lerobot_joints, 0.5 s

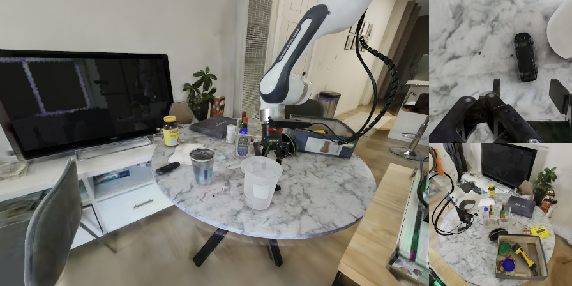R joints -5 30 12 -130 18 143 15, 428 117 64, -32 25 -91, 44 89 10, 60. Camera 146 637 430, 69 -58 -43, -64 -77 0
{"j1.pos": -4.6, "j2.pos": 29.9, "j3.pos": 12.4, "j4.pos": -130.2, "j5.pos": 17.9, "j6.pos": 142.8, "j7.pos": 15.4, "grip.pos": 68}

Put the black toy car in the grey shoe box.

{"j1.pos": -4.2, "j2.pos": 30.2, "j3.pos": 12.4, "j4.pos": -129.4, "j5.pos": 18.7, "j6.pos": 141.6, "j7.pos": 16.2, "grip.pos": 68}
